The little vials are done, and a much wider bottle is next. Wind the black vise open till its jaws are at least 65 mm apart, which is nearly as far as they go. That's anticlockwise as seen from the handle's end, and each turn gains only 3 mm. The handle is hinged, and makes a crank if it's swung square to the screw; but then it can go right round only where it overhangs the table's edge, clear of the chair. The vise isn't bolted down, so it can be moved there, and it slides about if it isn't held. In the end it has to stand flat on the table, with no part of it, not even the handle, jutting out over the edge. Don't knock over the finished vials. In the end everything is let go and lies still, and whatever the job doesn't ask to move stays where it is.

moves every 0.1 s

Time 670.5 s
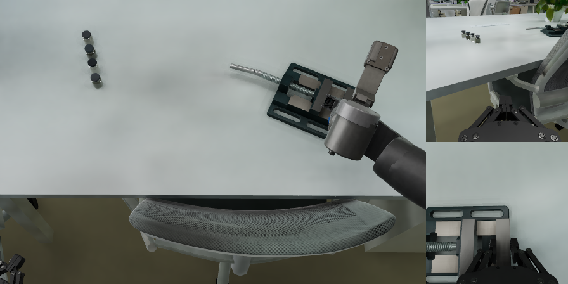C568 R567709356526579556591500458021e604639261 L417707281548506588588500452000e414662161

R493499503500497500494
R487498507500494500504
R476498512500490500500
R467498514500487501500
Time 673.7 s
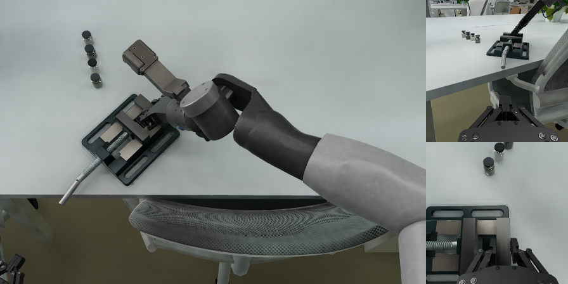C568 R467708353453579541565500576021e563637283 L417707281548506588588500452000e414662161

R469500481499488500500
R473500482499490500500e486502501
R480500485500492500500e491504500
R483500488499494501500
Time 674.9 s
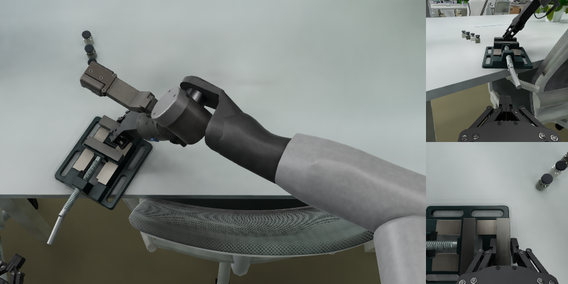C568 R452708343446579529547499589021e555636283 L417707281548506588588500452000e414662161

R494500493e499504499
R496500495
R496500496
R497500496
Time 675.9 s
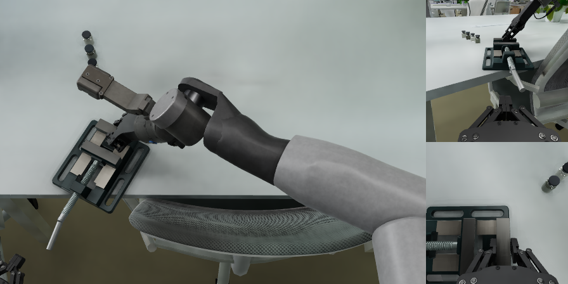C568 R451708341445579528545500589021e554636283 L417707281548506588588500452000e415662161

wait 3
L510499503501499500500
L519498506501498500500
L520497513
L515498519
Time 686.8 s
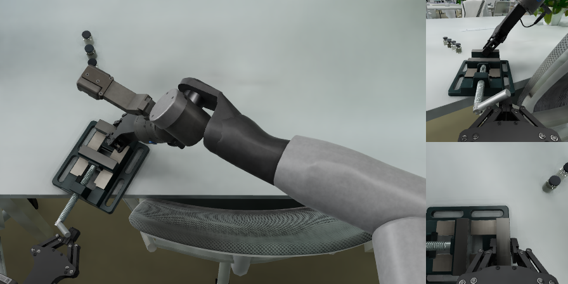C568 R451708341445579527545501589021e554636283 L440703292546506588589499454000e424668162

L477473512
L471485515
L469493516
L468507516
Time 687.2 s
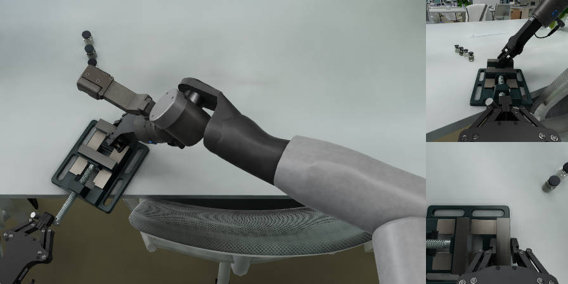C568 R451708341445579528545500589021e554636283 L429698298547505588588500453000e418669166

L470516515
L477526511
L484533507
L496537501
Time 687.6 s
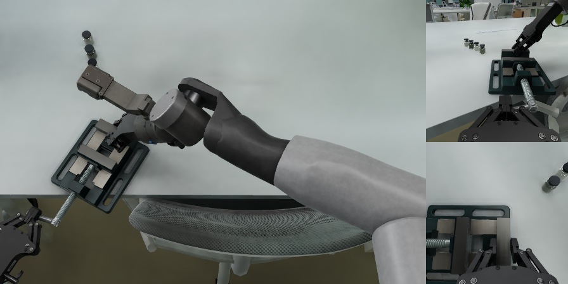C568 R451708341445579528545500589021e554636283 L421708302546504589589501454000e415674173

L504538496
L516533490
L524528486
L530516483
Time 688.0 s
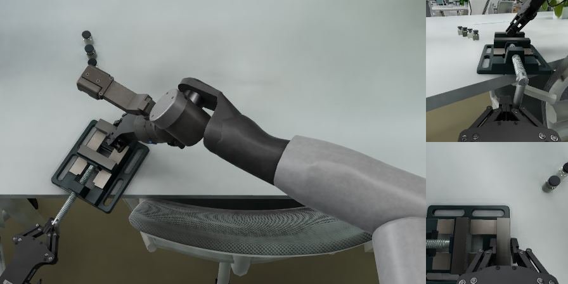C568 R451708341445579527545501589021e554636283 L427719298546505589589502454000e419676173

L532508481
L532494482
L530485483
L523474487
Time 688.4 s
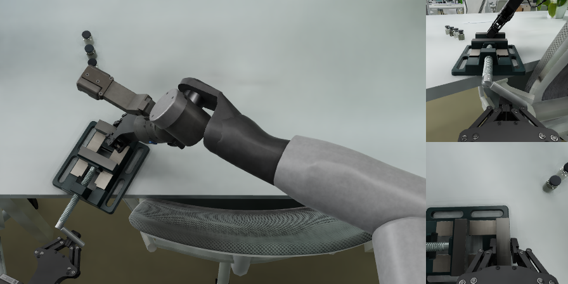C568 R451708341445579527545501589021e554636283 L438716292545506589589501454000e425673167

L516468490
L504464497
L495464501
L484466508
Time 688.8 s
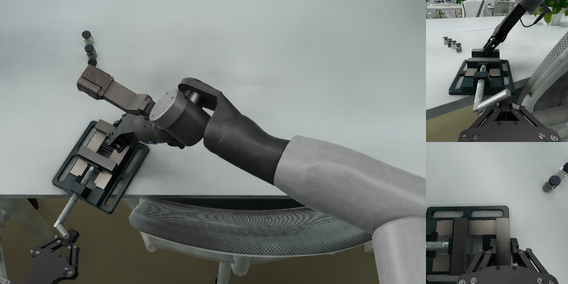C568 R451708341445579527545501589021e554636283 L439703292546506588589499454000e424668162

L477472512
L472484514
L469493516
L468508516
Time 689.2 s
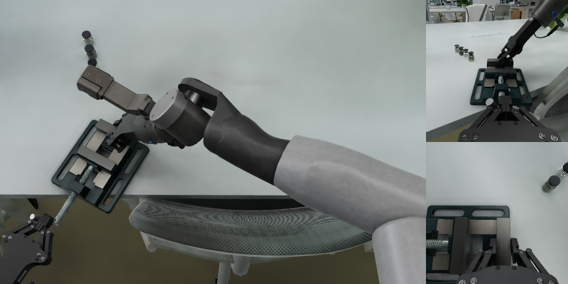C568 R451708341445579528545500589021e554636283 L430697296547505588588500453000e418668164

L469517515
L477527511
L484532507
L497536501
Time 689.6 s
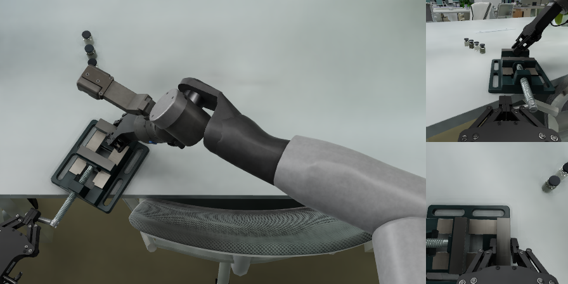C568 R451708341445579528545500589021e554636283 L421707301546504589589501454000e415673172

L505538496
L516534490
L523528486
L529516483
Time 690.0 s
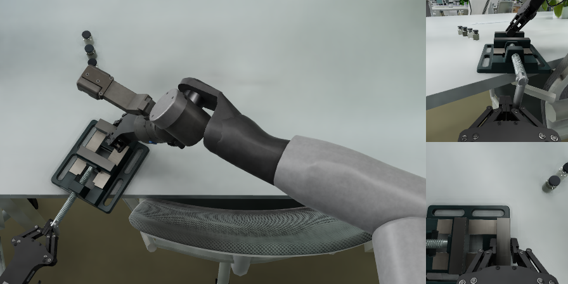C568 R451708341445579527545501589021e554636283 L427719298546505589589502454000e419676173

L532508481
L532494482
L530484483
L523474487
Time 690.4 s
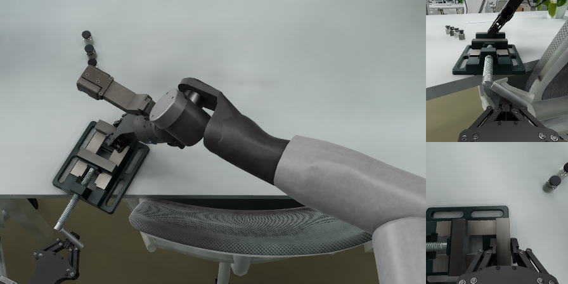C568 R451708341445579527545501589021e554636283 L438716292545506589589501454000e425672166

L516468490
L504465497
L495464502e490485489
L484466508e483490496
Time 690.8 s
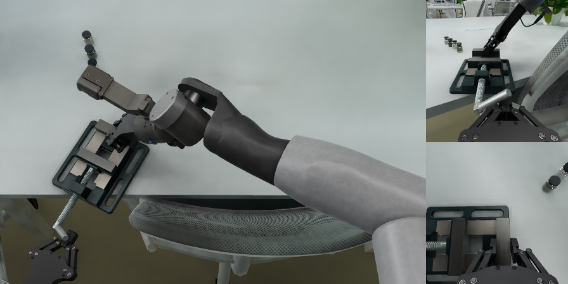C568 R451708341445579527545501589021e554636283 L439703291546506589589499454000e424667161

L478472511
L485485507
L495494503
hold
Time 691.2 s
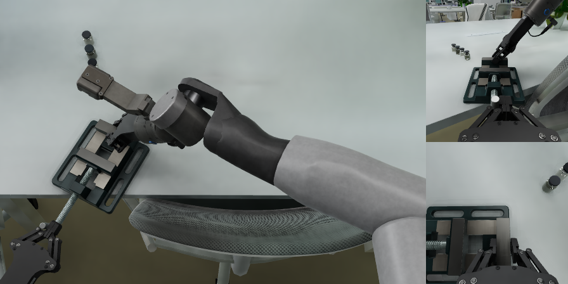C568 R451708341445579527545501589021e554636283 L434698293546506589589500454000e420666162

hold
L487498507
L474498513
L468508516
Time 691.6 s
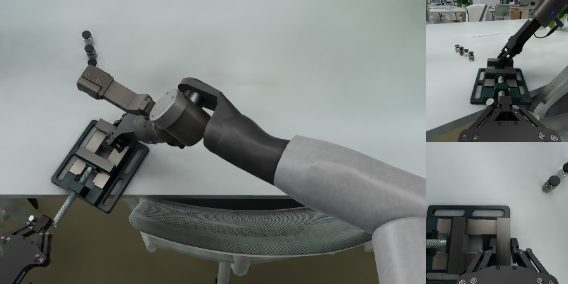C568 R451708341445579528545500589021e554636283 L429698296547505588588500453000e417668165

L469517515
L476527511
L483533507
L497537501
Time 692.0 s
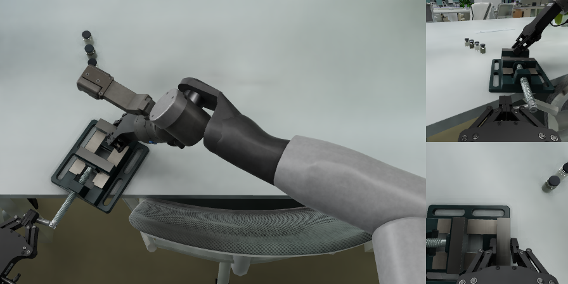C568 R451708341445579528545500589021e554636283 L420707300546504589589501454000e414673172

L505538496
L517534490
L524529486
L530517483
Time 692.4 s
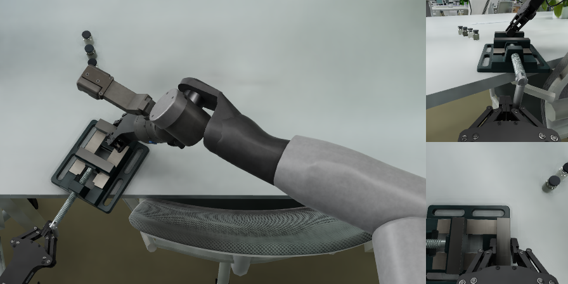C568 R451708341445579527545501589021e554636283 L427719297546505589589502454000e418675173

L532508481
L532494481
L530485483
L523475487
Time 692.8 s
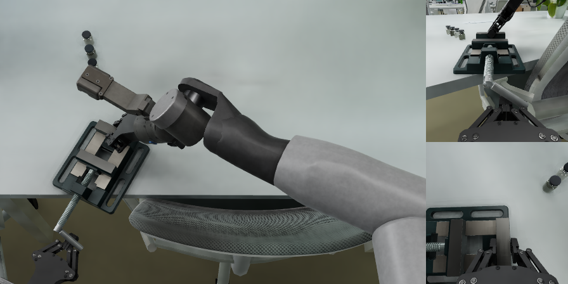C568 R451708341445579527545501589021e554636283 L438716291545506589589501454000e424672166

L516468490
L504464497
L496464502
L485467508
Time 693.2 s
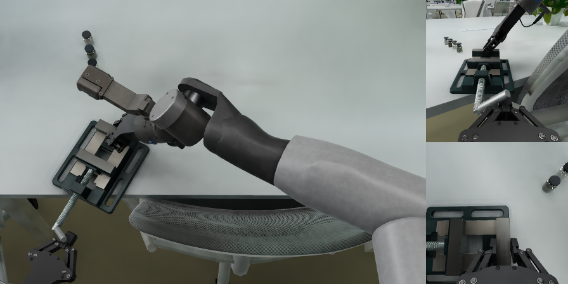C568 R451708341445579527545500589021e554636283 L439703291546506588589500454000e424667161

L477473511
L471485514
L469494516
L468507516
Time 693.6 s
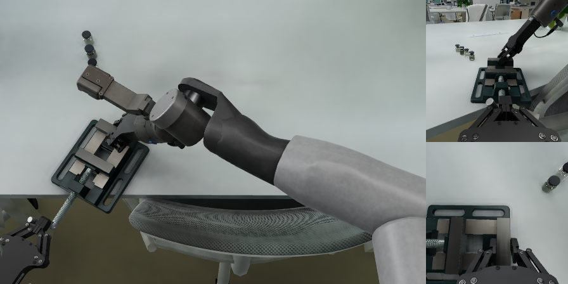C568 R451708341445579528545500589021e554636283 L430697295547505588588500453000e418667164

L470517515
L477527511
L484533507
L496537501
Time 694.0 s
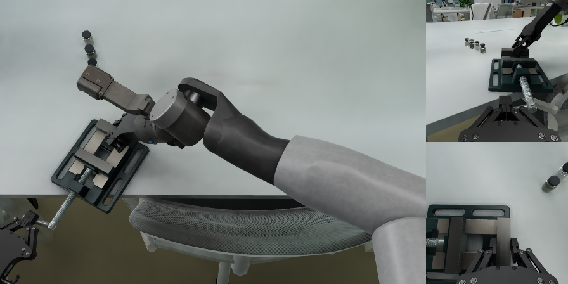C568 R451708341445579528545500589021e554636283 L420707300546504589589501454000e414672171

L504538496
L516534489
L524529486
L530517483
